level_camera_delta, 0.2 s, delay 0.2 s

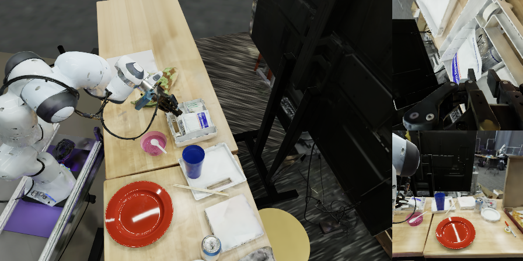R -83 950 814, 71 60 -35, -54 80 27, 23. Camera 1035, 0 80 60, 100 0 0

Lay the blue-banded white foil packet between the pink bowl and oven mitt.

R512507496500500500501
